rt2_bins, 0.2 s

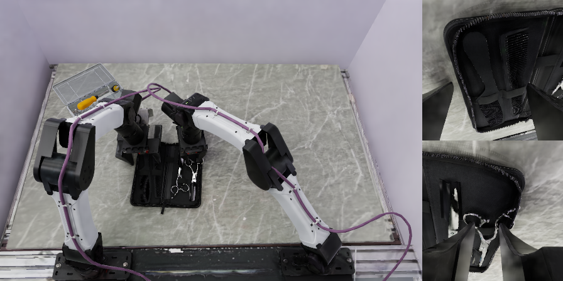R 322 37 27, 10 1 -100, 14 -99 0, 29. L 319 190 24, 6 -24 -97, -6 -97 24, 88. Camera -167 25 960, 51 -4 -86, -2 -100 4

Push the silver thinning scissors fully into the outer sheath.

0 128 127 126 127 129 128 171 128 128 128 128 128 128 1
